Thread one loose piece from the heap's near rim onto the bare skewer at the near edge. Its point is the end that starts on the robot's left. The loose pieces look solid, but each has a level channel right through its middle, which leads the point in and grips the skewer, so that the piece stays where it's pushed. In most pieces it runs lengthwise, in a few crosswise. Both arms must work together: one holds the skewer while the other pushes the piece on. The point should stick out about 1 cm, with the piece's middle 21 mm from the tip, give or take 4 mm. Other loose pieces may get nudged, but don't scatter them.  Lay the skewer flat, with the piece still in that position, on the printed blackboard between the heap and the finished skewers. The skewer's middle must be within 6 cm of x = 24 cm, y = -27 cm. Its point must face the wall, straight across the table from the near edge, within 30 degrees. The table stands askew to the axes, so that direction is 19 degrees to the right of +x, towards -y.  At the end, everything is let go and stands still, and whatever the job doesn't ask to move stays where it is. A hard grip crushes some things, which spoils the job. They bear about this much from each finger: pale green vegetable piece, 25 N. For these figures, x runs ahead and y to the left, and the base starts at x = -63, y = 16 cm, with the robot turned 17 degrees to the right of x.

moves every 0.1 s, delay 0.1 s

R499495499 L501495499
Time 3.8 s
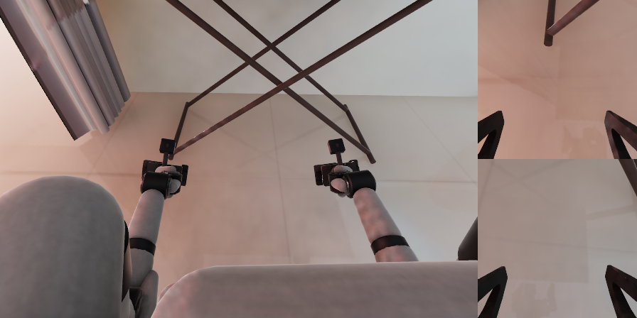C546 R578656392510565575598481504089e571604274 L436655389483564575597523503089e451603272

R495491498 L502489500
R491478495500500500495 L502476499499500499495
R489471491499500500495 L502468496499500499495
R483466488499499501492 L505460495499501499492
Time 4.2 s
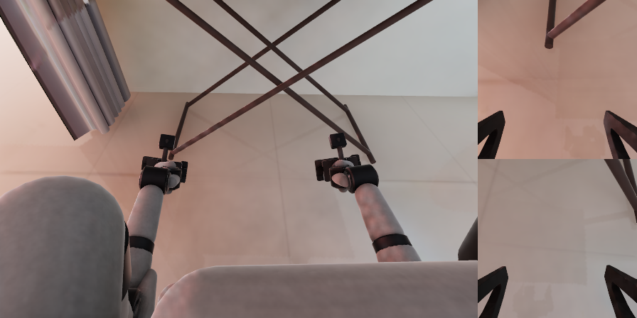C546 R577649392510564576598481503086e571605273 L437648389484564575597522502086e451603271

R479465486499499501495e492506489 L505461492498501499495e500501497
R474464482499499501493e488507489 L505460491497500498494e501501499
R470464481 L506460490497500498500
R465463479499495501495 L512458490497501498494
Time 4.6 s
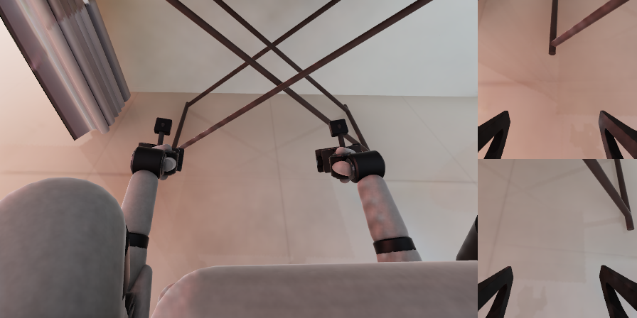C546 R570632386510564576598481504077e570606269 L439633386484567572598522501078e449603270

R465462478499494501500 L513457489498502497500
R463462476498491501495e499501497 L512454490499502498495
R462463474497489501500 L511455489498501498500
R460462475498487502494 L512455488498501498495
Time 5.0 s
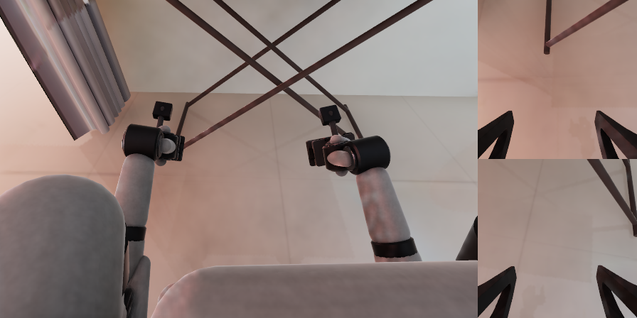C546 R556616377502566576598482513072e569606268 L444617380487571569598519499071e448602272

R461461476498487501500 L512454489498501498500
R460458477498486501494 L514453489499501497495
R463458482497486500500 L509453490503504499500
R480473488498492499500 L503469493500501500500
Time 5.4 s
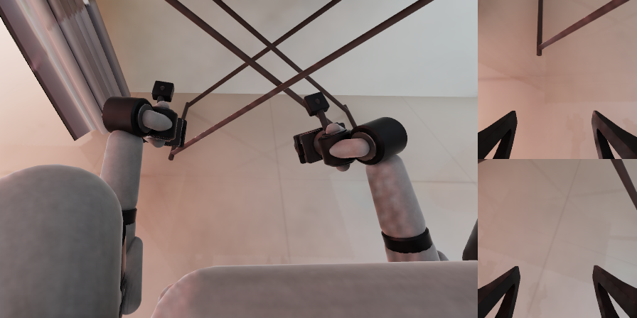C546 R539601366485569571593485533064e575601271 L450599376492571570599515496064e446597277

R492484493501497500500 L501485496496498501500
R482480489497493501500 L505480493498500499500
R484484487497494500500 L507480492497500499500
R490484492501497501500 L504484496
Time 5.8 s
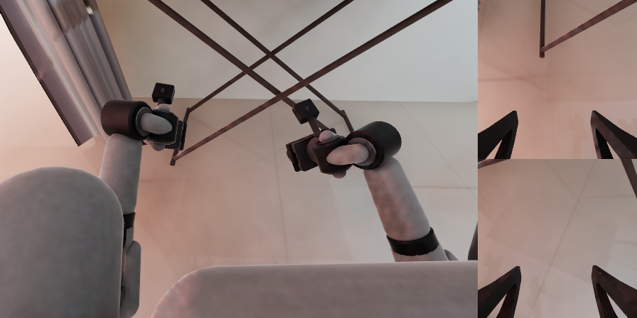C546 R537603361481569570591485539064e581599268 L453601371491572569599515496064e448597272

R483479489499494500500 L507477493498501499500
R484484486497494500500 L506480493497500499500
R490484492501498501500 L503485496
R484478490499494501495 L507476493498500499495
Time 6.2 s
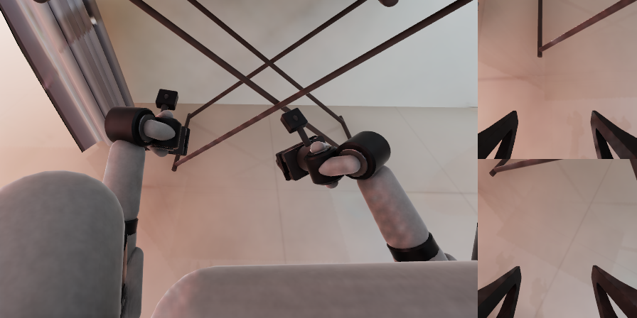C546 R532608355477569569589486544064e583601263 L455606367493574567599514495064e449600267

R483484484498494500495 L505481493498500500495e507476494
R474471485497490501495 L507470492500501499495
R486477487499495500500 L508477494498500498500
R476470486498491501495 L510470491500502498500
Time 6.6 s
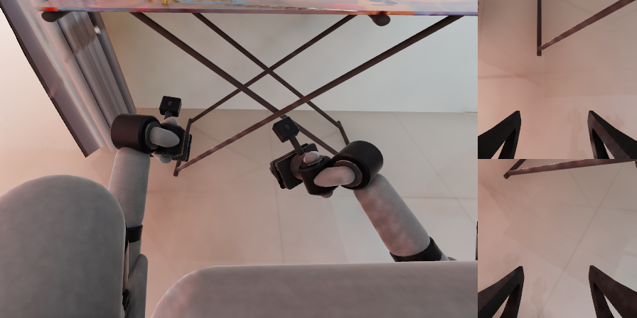C547 R527612352471570566585487551058e586600263 L458609366494575566599513494058e451602267

R485478486500495500500 L505477493497500500500
R475471484498491501500 L508471490500502499500
R486478487499496500500 L506477492496499499500
R476470483498492501500 L507471491500501499495
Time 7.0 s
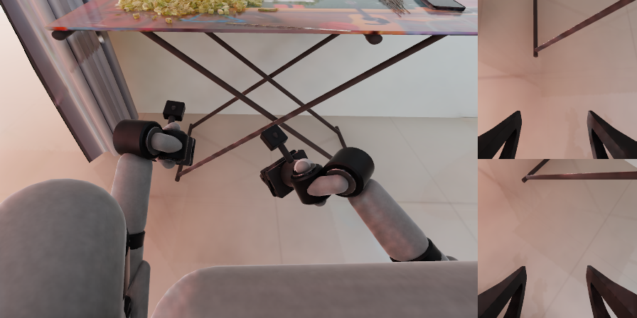C546 R516613344466570563581488558054e584598260 L457611361496575566599512492058e448603262

R485477487499495501500 L506478493498500499495
R492486492500497500500 L504485495496499500500
R486478488499494500500 L505477493498500500500
R485484486497494500500e494474493 L505478493497499500500
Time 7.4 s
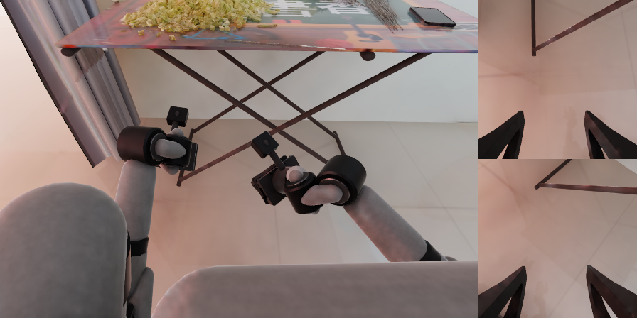C546 R510617343461569560576488563054e585598263 L458616360497577564599510492053e449605262

R479469486498491501495e490475498 L506470492500501499495
R486478490498495501495 L505477494496499500495
R477467484498491502495 L506471493499501499500
R486477491499494501500 L505475494496500500500
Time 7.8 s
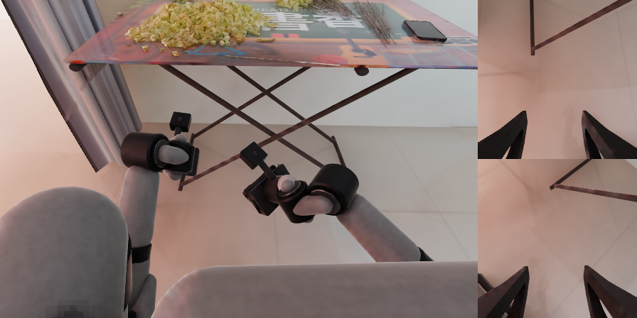C546 R506619342456570556571490569049e585599265 L463618363499578563599510490048e452606265

R483470489498491501500 L505470493499501499500
R492482492498495499500e501468499 L504476495498500499500
R494487494499497500500e500470494 L503485496496499500500
R489479491498494501500 L504476495498500500500
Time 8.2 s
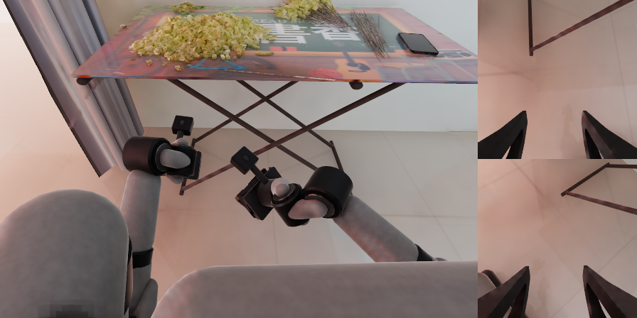C546 R502619339451570552565490575048e588595265 L465618359499579561599508490048e454605261

R489483488497494501500 L503478495497499500500
R488470490499491501495 L503469497500501499495
R494481494499494499495 L503476497497500499495
R490471492498491500495 L503471496499501498500
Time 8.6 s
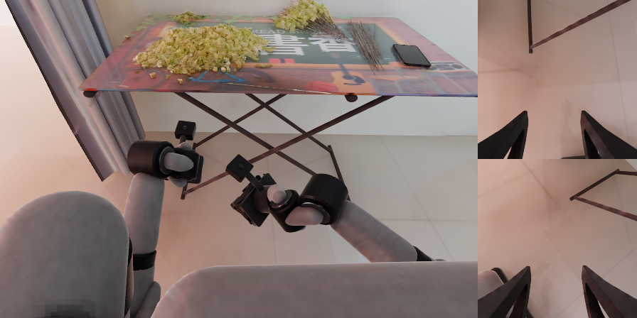C546 R500621333446570546559492581045e590594264 L467620356500580560599508490045e456605258

R494481494498494500500 L504477496496500499500
R494469495499492500495 L503471496498501499500
R496481494498494500500 L501476497496500500500
R495471494498491500500 L501470497499501499500
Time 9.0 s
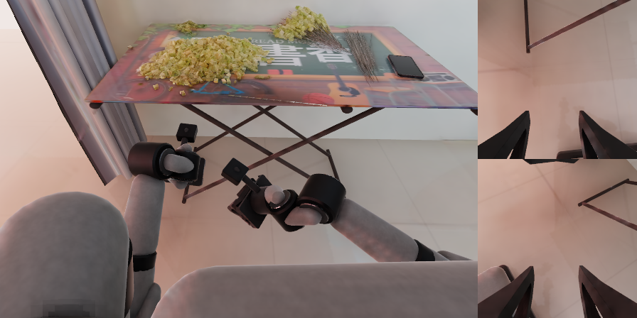C547 R498624330441570540551493586039e594592265 L469623353502581558599505489043e457606256

R497481494498494500500e509455509 L500476498497499500500
R498470496498492500500e513448515 L501471498498501499495
R502481498498495499500 L500476498496500500495
R501469499499492500500 L500469499499501499495
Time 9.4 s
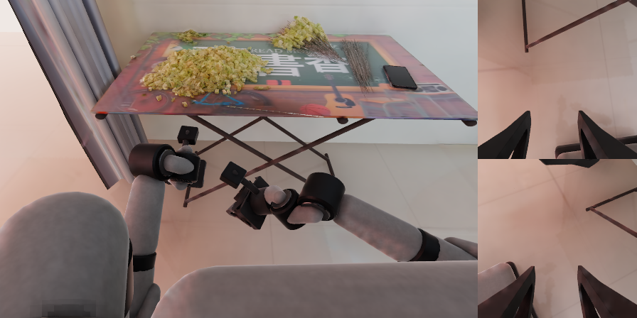C547 R495627328438571534543495590038e594589268 L467626350504582557599504488040e455608254

R499481495498494500500 L499476499497499500500
R499471497498491500495 L499469500499501499495
R500481497498494500495e505456507 L499475499497500500500
R500469498499492501495e508450511 L499469500499501499500
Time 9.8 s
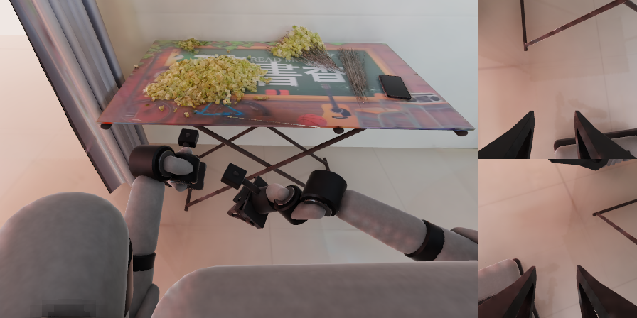C546 R497626330434571527534496594035e599582273 L469626353505584554599503487034e456605257

R502481497499495500500 L500476499497500500500
R500471497498492500495 L499468500499501499500
R500481496498494499500 L501475500497500500500
R499469497499492500500 L499468501499500500500
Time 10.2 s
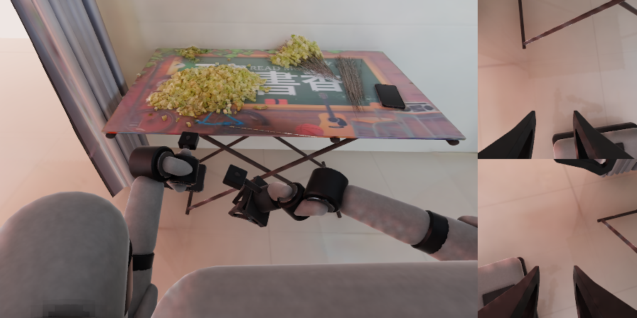C547 R496629330432570521527497596029e599579275 L469629352507585552599501486033e454606257

R500480497498495500500 L498474501498499501500
R499472497498494501500 L499468501498500500495
R500469496498493500500 L499463501500501499495
R498474496499495500500 L500470501499500500500
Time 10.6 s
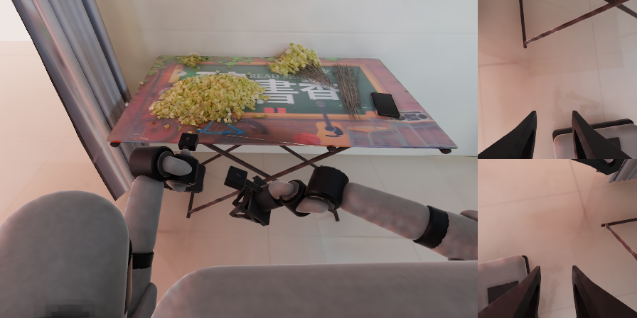C546 R496631329430570514519499598028e600578276 L469631351507586551599500486029e454606256

R500481499500497500495 L497478501
R500488495498498500495 L498481501
R498492493498498500495 L500486501
R498497495e499490502 L500492501
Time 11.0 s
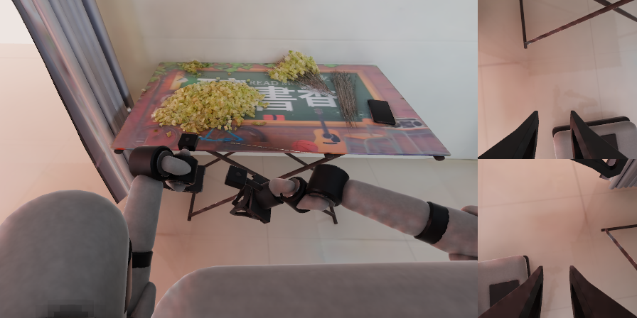C546 R494630331430570512515498599023e598575279 L466630353507586550599500486028e452605258

R499501495e499494501 L500496501
R500501498 L500497501
hold
hold
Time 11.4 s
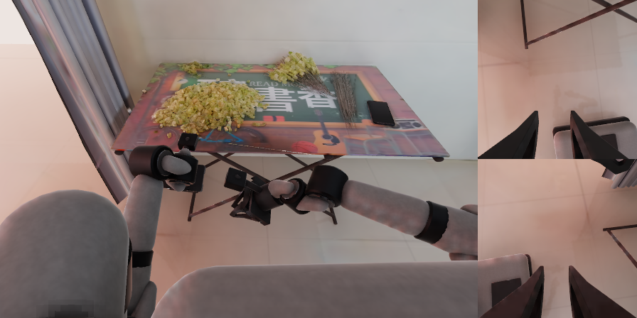C546 R499636329430571511514499599022e603580278 L471635352506586550599500486028e456610258

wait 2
B505499501
B510498501
B514497501
B517496500
B518495500
B518495500
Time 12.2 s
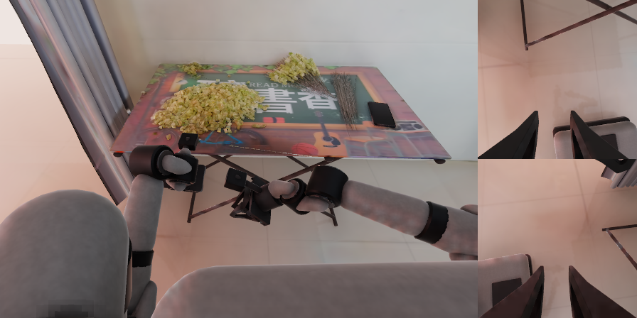C547 R499633332430571511514499599022e603576282 L471632355506586550599501487028e457606261

B519495500
B519495500
B519495500
B518495500
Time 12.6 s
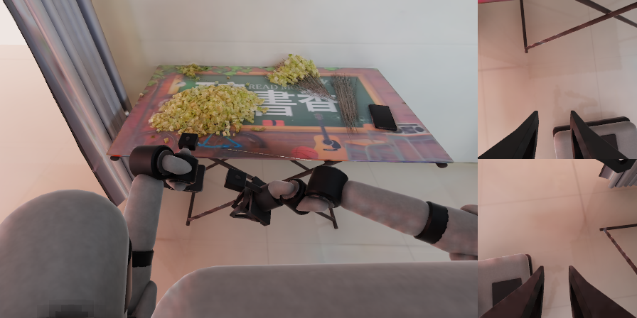C547 R494632331430571510513499599022e599576280 L466631353506586550599501488028e453606258

B518495500
B518495500
B518495500
B519495500
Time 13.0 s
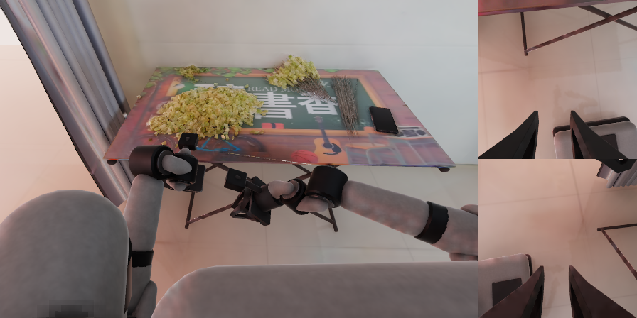C546 R501632329430571511514499599022e605576278 L473631352506586550599501487028e459606257

B519495500
B519495500
B519495500
B518495500
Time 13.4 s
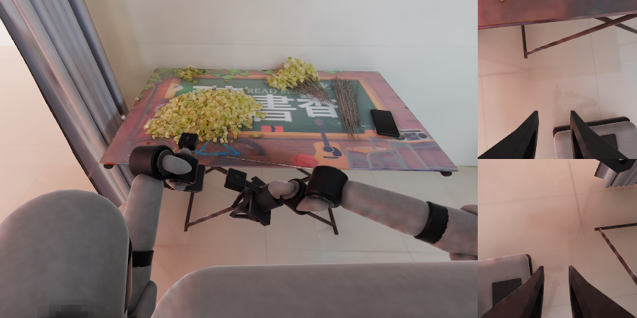C547 R498633329430571510514499599022e602577278 L469632352506586550599501487028e456607257

B518495500
B518495500
B518495500
B518495500
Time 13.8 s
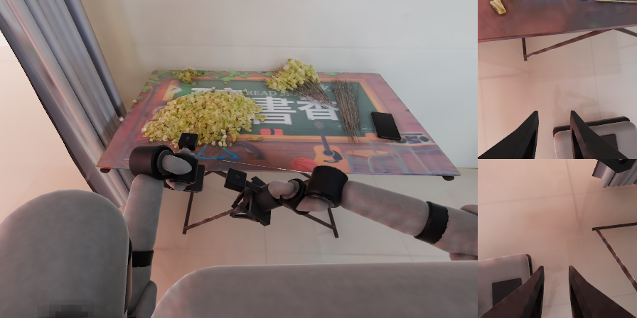C546 R498631331430571511514499599022e602575280 L470630354506586550599501487028e456605259

B519495500
B519495500
B519495500
B519495500
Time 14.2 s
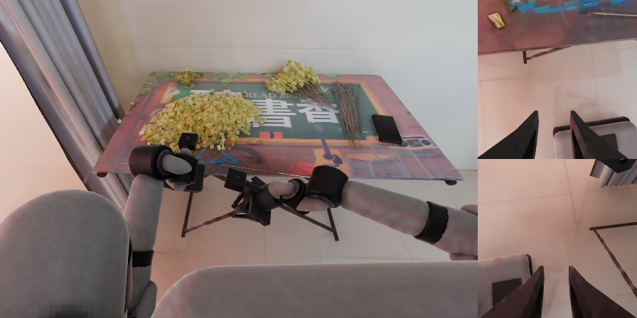C547 R496632331430571510513499599022e601576281 L468631354506586550599501487028e454606259

B518495500
B518495500
B518495500
B518495500
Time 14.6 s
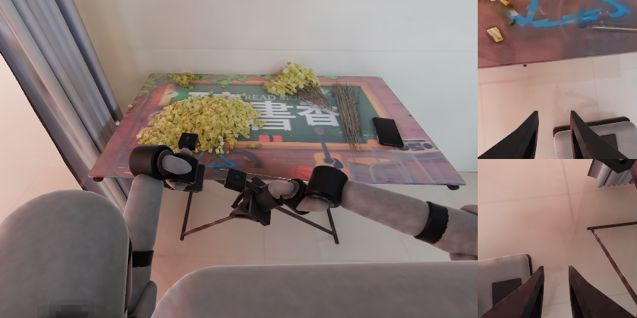C546 R497634331430571511515499599022e600577279 L469632354507586550599501486028e454607259

B518495500
B518495500
B519495500
B519495500
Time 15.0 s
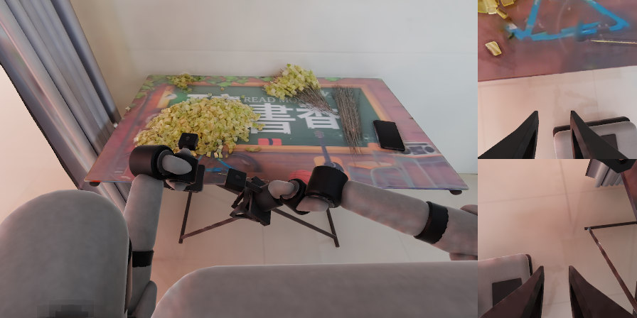C547 R496634328430571510513499599022e601577278 L468633351506586550599501487028e455607256

B519495500
B519495500
B518495500
B518495500
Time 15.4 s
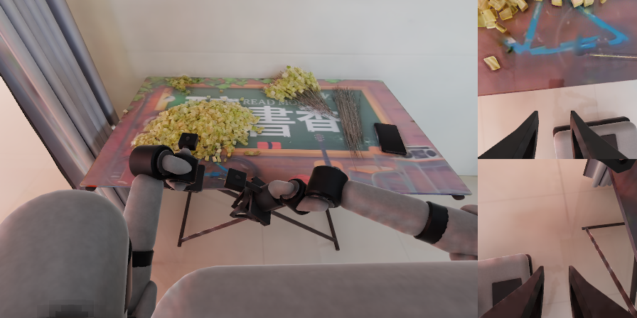C546 R502635330430571510513499599022e606579280 L473634353506586550599501487028e460609258

B518495500
B518495500
B519495500
B519495500
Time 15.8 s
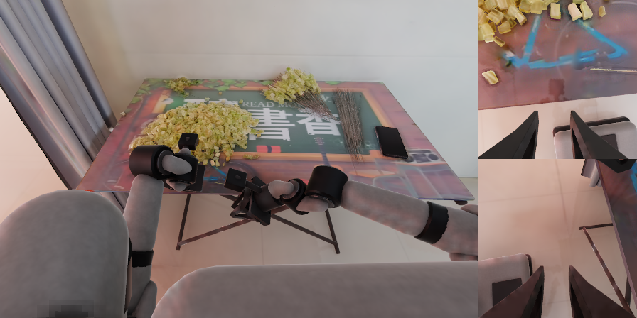C546 R495633331430571510513499599022e600577281 L467632354506586550599501488028e454607259

B519495500
B518495500
B518495500
B518495500
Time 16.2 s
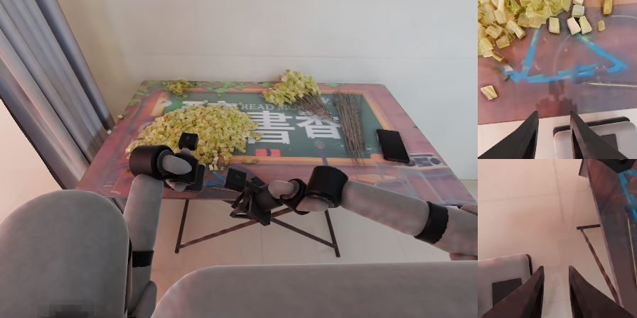C546 R497631331430571510513499599022e601575281 L469630354506586550599501487028e455605259

B518495500
B519495500
B519495500
B519495500
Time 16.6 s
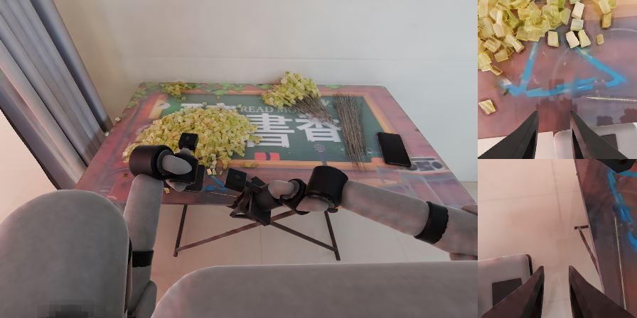C546 R496632331430571510514499599022e600576281 L468631354506586550599501487028e454606259

B518495500
B518495500
B518495500
B518495500
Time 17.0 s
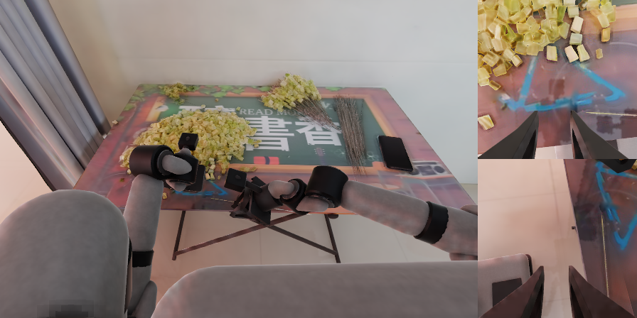C547 R497633335430571510513499599022e601577285 L469632358506586550599501488028e455607263

B519495500
B519495500
B519495500
B518495500
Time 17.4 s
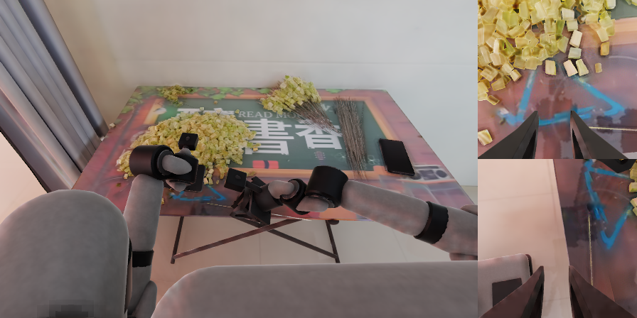C547 R495630331430571511514499599022e599574280 L467629354506586550599501487028e453604260

B518495500
B518495500
B518495500
B519495500
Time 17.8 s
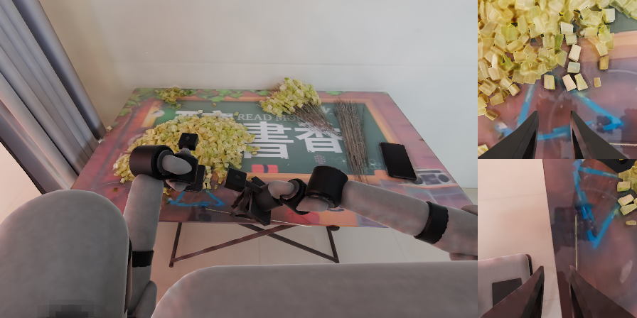C547 R493630329430571511515499599022e597573277 L465629352507586550599501486028e451603257

B519495500
B519495500
B514496500
B509497500
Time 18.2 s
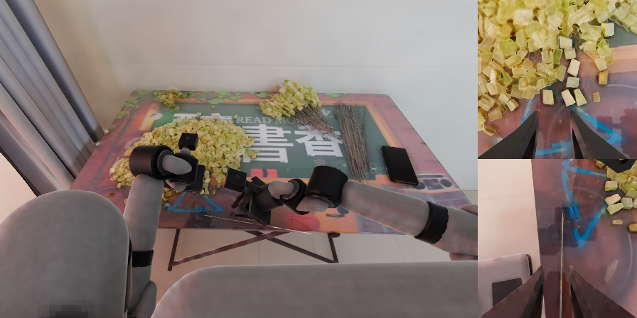C546 R497636331430571510513499599022e602579280 L469635354506586550599501487028e456609258

hold
hold
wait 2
R503508499
R505515499
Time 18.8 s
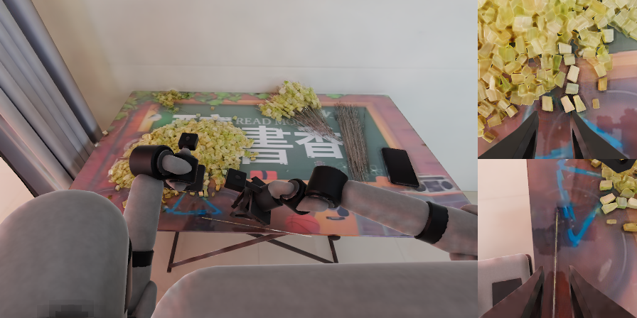C546 R496634330430571510513499599022e600577279 L468632353506586550599501487028e454607258

R506517498499501500500
R506515496
R505511497
R506510498500501499500
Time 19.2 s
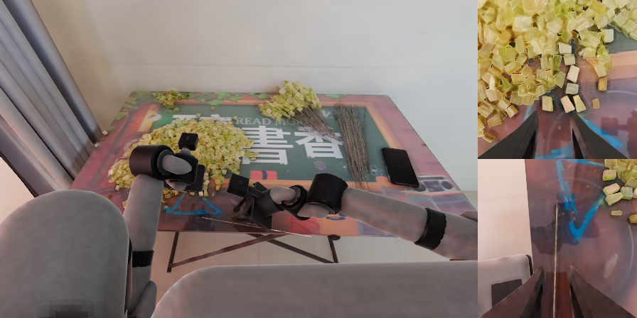C546 R497639330429570510514500599022e600578278 L468632353506586550599501487028e454607258

R505509498
R504507499
R503507499
R502507499
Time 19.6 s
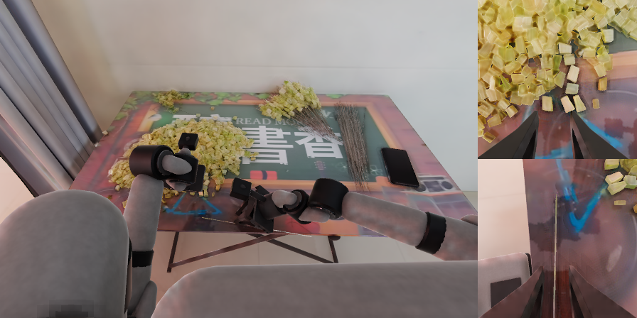C546 R499642329430570511515500599022e600579277 L468632353506586550599501487028e454607258

R501508499
R500505499
R499502499
R498499499
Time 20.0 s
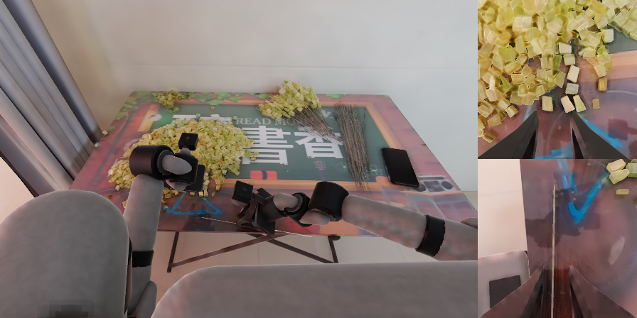C546 R500644329430571511516500599022e600580276 L468632353506586550599501487028e454607258

R498499499
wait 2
R500501498
R501503498
R501504498
